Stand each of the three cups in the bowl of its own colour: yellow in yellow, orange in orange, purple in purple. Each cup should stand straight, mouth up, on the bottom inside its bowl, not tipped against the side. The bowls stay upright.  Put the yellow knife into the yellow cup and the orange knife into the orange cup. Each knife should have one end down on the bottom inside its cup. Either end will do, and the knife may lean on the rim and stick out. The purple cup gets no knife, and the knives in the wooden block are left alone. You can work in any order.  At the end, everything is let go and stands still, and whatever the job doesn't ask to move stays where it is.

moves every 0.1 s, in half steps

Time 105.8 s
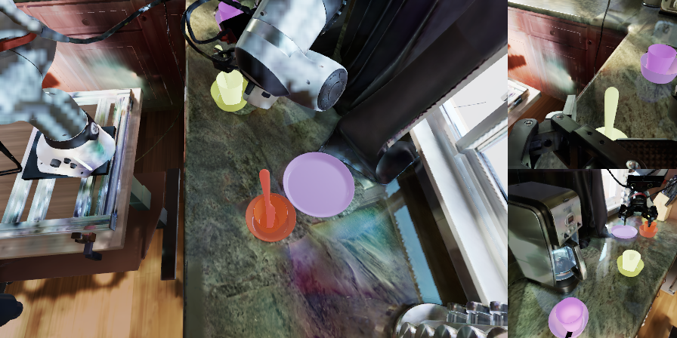C563 R487618393448537577583500556089e421536355

done
